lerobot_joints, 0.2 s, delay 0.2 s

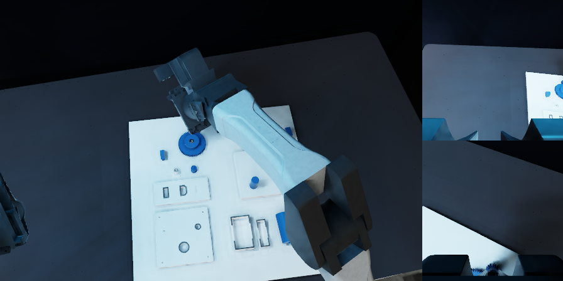R joints 20 140 121 -40 0 0, 528 -59 36, 48 18 -86, 34 -94 0, 12. L joints -2 72 74 -41 -2 -1, 340 247 251, 77 1 -63, 1 -100 -1, 31. Camera 152 -4 769, 41 -10 -91, -23 -97 0
{"right_j1.pos": 19.8, "right_j2.pos": 140.3, "right_j3.pos": 121.3, "right_j4.pos": -40.1, "right_j5.pos": 0.0, "right_j6.pos": 0.2, "right_grip.pos": 17, "left_j1.pos": -1.8, "left_j2.pos": 71.6, "left_j3.pos": 73.6, "left_j4.pos": -41.4, "left_j5.pos": -1.8, "left_j6.pos": -0.6, "left_grip.pos": 42}

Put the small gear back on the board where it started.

{"right_j1.pos": 19.7, "right_j2.pos": 139.7, "right_j3.pos": 127.3, "right_j4.pos": -46.7, "right_j5.pos": 0.1, "right_j6.pos": 0.1, "right_grip.pos": 0, "left_j1.pos": -1.8, "left_j2.pos": 71.6, "left_j3.pos": 73.6, "left_j4.pos": -41.4, "left_j5.pos": -1.8, "left_j6.pos": -0.6, "left_grip.pos": 42}
